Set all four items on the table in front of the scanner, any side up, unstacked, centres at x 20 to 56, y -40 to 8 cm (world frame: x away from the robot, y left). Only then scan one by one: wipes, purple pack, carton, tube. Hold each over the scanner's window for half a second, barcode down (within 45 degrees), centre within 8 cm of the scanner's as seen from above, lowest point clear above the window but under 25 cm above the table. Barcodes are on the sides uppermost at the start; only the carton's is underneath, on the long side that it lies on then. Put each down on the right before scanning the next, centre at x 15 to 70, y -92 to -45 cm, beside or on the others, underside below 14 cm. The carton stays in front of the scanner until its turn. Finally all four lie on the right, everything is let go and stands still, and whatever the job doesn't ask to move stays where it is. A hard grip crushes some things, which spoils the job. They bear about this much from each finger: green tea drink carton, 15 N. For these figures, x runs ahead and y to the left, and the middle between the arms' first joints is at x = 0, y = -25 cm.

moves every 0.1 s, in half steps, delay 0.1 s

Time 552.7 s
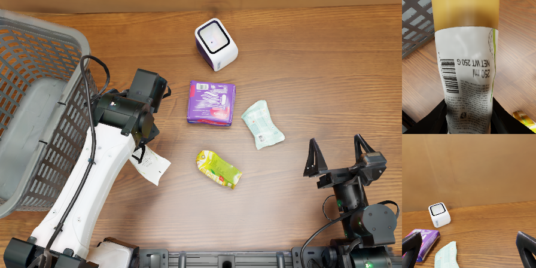C571 R565674308487498599598515514101 L450684311470593519576511564037

L507602496487462482500
L507602496487462482500
L505604494485464483500
L504600493487466485500
L503590489487472488500
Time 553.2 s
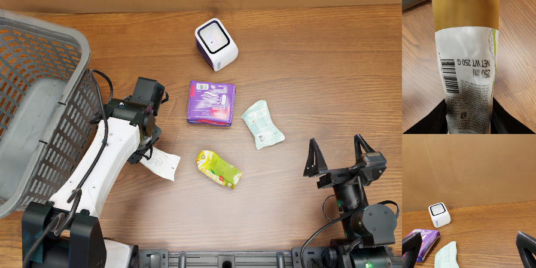C571 R565674308487498599598515514101 L452703312478597511560505580037

L504572487487478490500
L501562490489484495500
L500556492490490496500
L497550489490494499500
L495544487490496499500
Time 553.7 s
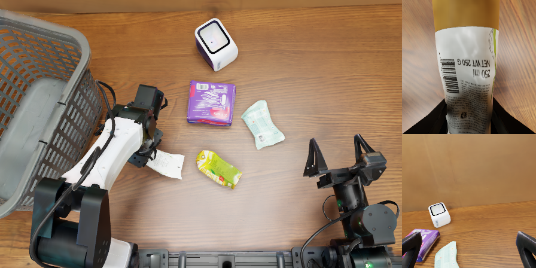C571 R565674308487498599598515514101 L452715312483598506551503586037

L497540489492498500500
L497534489490498502500
L497534489490498502500
L495534490490498502500
L497536489490500502500
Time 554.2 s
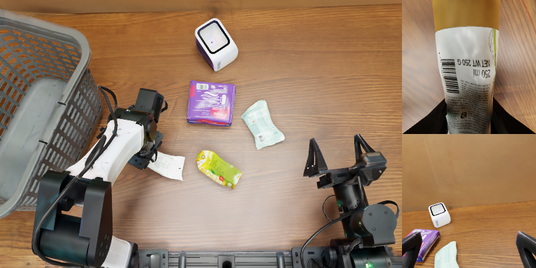C571 R565674308487498599598515514101 L452718312483598506550503586037

L495532487490500502500
L495526487490500502500
L495522490492500500500
L495522490492500500522
L495520490490500502522
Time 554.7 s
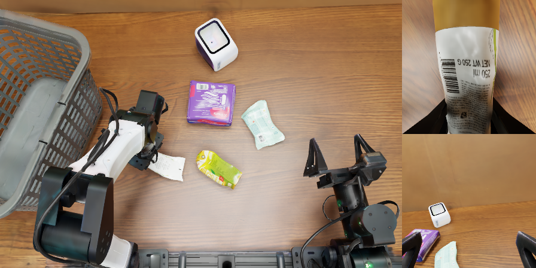C571 R565674308487498599598515514101 L452720312484598506550503587045

L497520489490500502513
L497516492493500502500
L498508496
L498504496
hold
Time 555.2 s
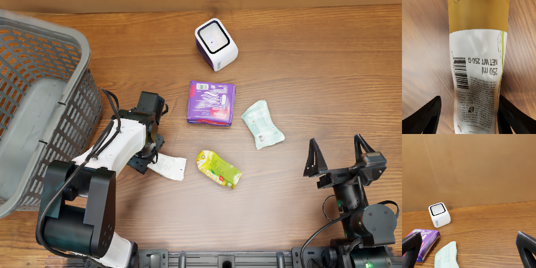C571 R565674308487498599598515514101 L452723311483599503550506587058

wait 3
L501476499
L504452498
L507422507
L513396527514500497500
L517396535520500497500
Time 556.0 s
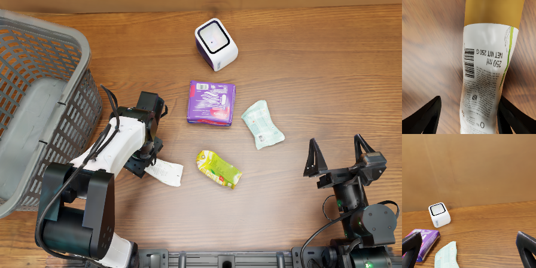C571 R565674308487498599598515514101 L451716307481598495550513586058

L514396529521502498500
L508396521521506501500
L508404518521508501500
L502404518530516506500
L492404512533524512500
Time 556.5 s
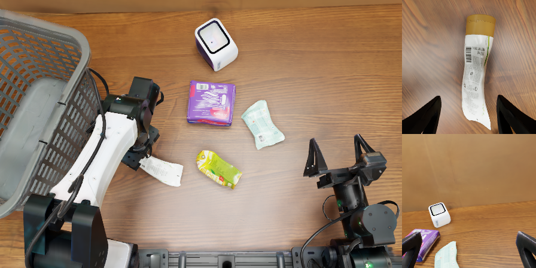C571 R565674308487498599598515514101 L452701308482598503551507586058

R490512505490496496500 L485402505539532517500
R479526510481492491500 L479402502543538521500
R465546519467488485495 L476410496542540526500
R457566528456484480495 L473418491539540529500
R456588535443484476500 L473422491538540530494
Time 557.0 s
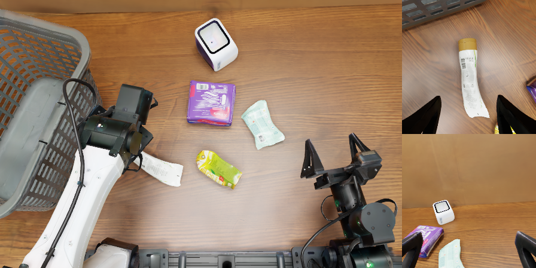C571 R560676309480505598597512519097 L448684307477592531566492574058

R456592535443486473500 L474420489538540530494
R453588535443484473500 L474420487538540530488
R453588535444484472500 L476420488536540532488
R454590534444484472500 L477422484535540533488
R451594534445484470500 L477424484535540533488
